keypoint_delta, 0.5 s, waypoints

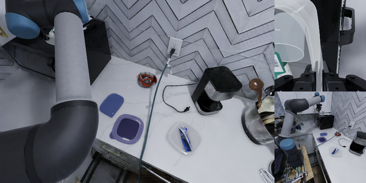R -419 404 606, -26 90 35, -40 23 -89, 5. Camera 827, 0 81 59, 100 0 0

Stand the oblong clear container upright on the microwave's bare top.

R500527499497501496501499505
